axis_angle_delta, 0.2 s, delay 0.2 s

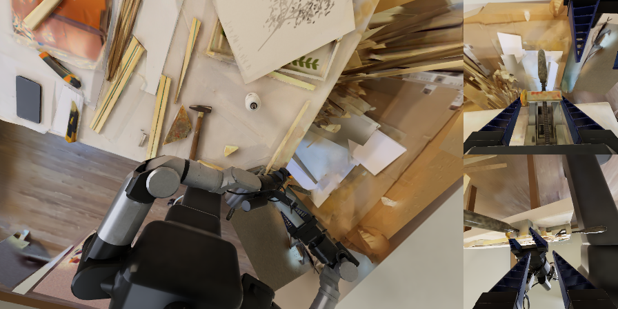R 154 -337 97, 25 78 -57, -93 35 7, 47. L 237 -297 34, -3 -77 -63, -100 4 0, 78. Camera 571 96 769, -38 -17 -91, 39 -92 1

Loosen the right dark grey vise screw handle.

right position: 7.6 -6.9 -1.4; rotation: -0.62 -0.01 0.78 22.5; gripper: 4.8
left position: 0.0 0.0 0.0; gripper: 5.0
